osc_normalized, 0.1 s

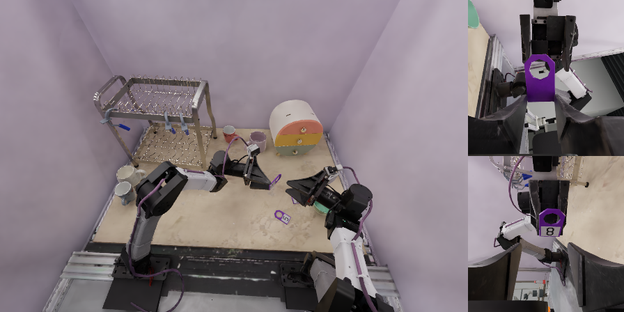R 239 -226 236, 65 76 -5, 11 -16 -98, 66. L 259 -150 216, -23 -97 12, -10 14 99, 39. Camera -91 -47 801, 63 4 -78, 4 -100 -1

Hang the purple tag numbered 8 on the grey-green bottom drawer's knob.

[-0.001, 0.001, -0.002, 0.003, 0.003, 0.001, -0.49, 0.004, 0.003, 0.004, 0.000, 0.000, 0.000, 0.38]
